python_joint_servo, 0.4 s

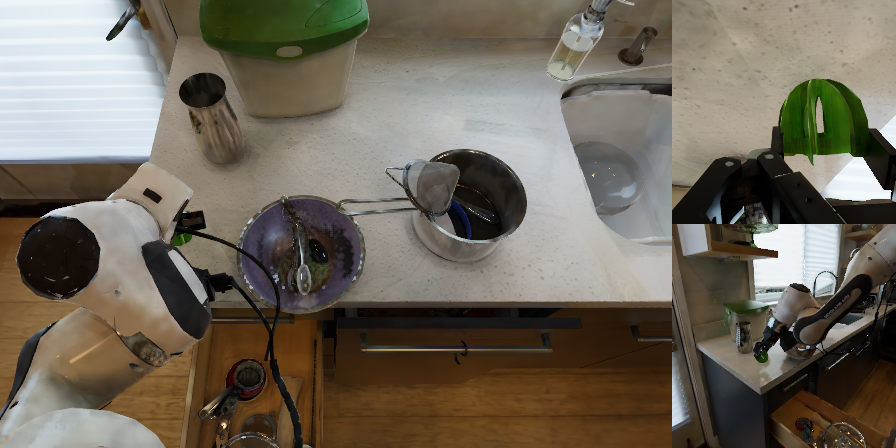R joints 20 21 -2 -114 -18 167 24, 698 238 69, 54 10 -84, -19 98 -1, 57. Camera 377 -19 684, 46 -1 -89, -1 -100 0
arm.servo_j([0.357, 0.365, -0.042, -1.987, -0.312, 2.923, 0.414])
arm.gripper.move(0.057)

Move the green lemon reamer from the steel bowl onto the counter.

arm.servo_j([0.374, 0.415, -0.063, -1.979, -0.328, 2.986, 0.436])
arm.gripper.move(0.017)
